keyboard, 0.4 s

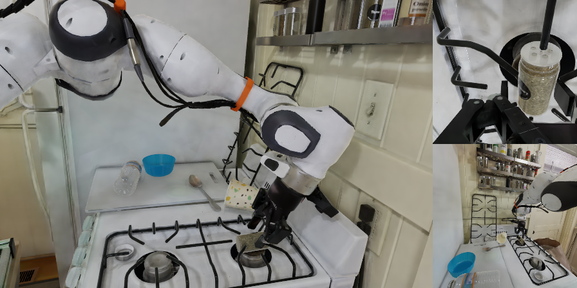R 120 427 588, -40 91 10, 21 20 -96, 54. Camera 458, 2 32 95, 100 -5 0

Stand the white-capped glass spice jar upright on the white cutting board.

> a1 f2
